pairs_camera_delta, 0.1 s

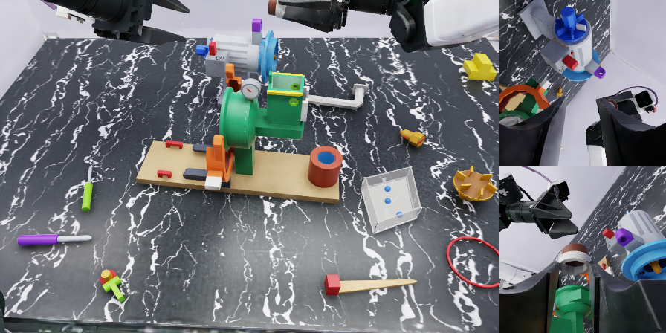R 62 -252 573, -95 -24 19, 17 12 98, 35. L -117 -223 583, 48 -4 87, 19 -97 -15, 38. Camera 483, -2 -67 -74

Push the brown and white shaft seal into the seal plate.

R: position x=+28 y=+23 z=+44 rotation rx=-4.8 ry=-0.6 rz=-1.2 grip=-35 | L: position x=-1 y=-4 z=+26 rotation rx=-5.1 ry=-7.7 rz=-1.0 grip=-6
